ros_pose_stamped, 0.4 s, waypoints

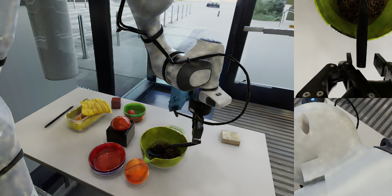R 462 -291 140, -2 -2 -100, 98 21 -2, 43. Camera -87 -333 596, 80 35 -50, 41 -91 2
pose: {position: {x: 0.4621, y: -0.2908, z: 0.1397}, orientation: {x: 0.630, y: 0.777, z: -0.014, w: 0.001}}
gripper: {position: 0.0432}

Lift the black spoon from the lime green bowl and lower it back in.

pose: {position: {x: 0.4641, y: -0.2902, z: 0.1048}, orientation: {x: 0.642, y: 0.767, z: 0.000, w: 0.002}}
gripper: {position: 0.0434}
